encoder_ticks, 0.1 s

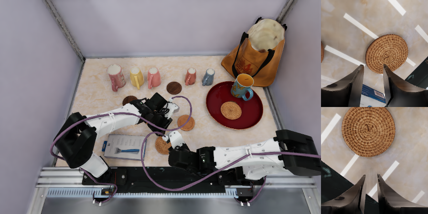R joints 85 78 36 -16 31 37, 92 -27 49, 53 40 -74, 62 -78 2, 19. L joints -46 92 58 -34 14 0, 198 45 61, 6 -43 -90, -76 -61 24, 33. Camera -107 17 855, 49 4 -87, 1 -100 -4
3013,2937,2461,1860,2397,2464,19,1524,3099,2713,1660,2213,2049,33

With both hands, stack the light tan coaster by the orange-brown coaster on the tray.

3016,2972,2473,1901,2402,2466,18,1519,3110,2689,1658,2220,2052,34
